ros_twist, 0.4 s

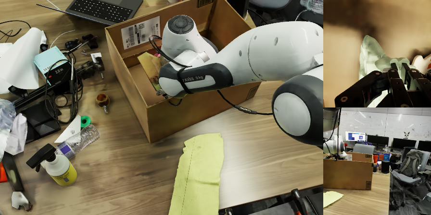R 699 204 111, 16 4 -99, 95 26 16, 12. Camera 93 372 996, 50 -11 -86, -23 -97 0

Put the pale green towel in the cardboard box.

twist: {linear: {x: 0.000, y: 0.000, z: 0.001}, angular: {x: 0.01, y: 0.01, z: 0.00}}
gripper: {position: 0.052}
